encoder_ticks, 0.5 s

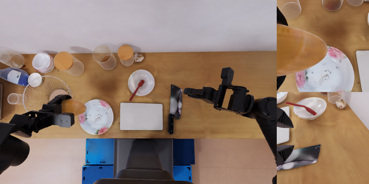R joints -10 -59 19 -101 -141 53 -44, 375 -217 150, 18 57 -80, -25 -76 -60, 35. L joints -79 105 -105 -140 0 27 -45, 298 359 180, 26 -15 -95, -96 4 -27, 83. Camera 295 7 917, 11 3 -99, 2 -100 -3
1932,1374,2269,898,444,2650,1552,35,1148,3247,853,457,2044,2359,1539,83

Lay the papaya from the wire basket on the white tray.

1932,1374,2269,898,444,2650,1552,36,1140,3180,830,350,2098,2514,1596,66
